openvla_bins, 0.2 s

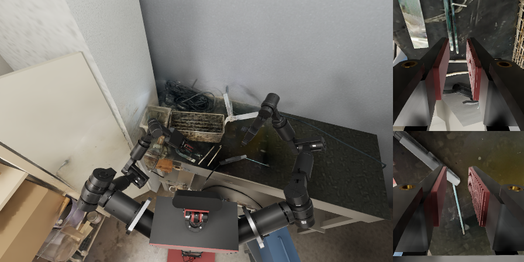R 290 64 1261, -5 41 91, 55 -75 37, 23. L -41 118 1388, 54 45 71, 38 -88 27, 18. Camera 1314, 2 -52 -85

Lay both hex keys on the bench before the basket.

128 128 128 128 128 128 70 128 123 120 128 128 128 57
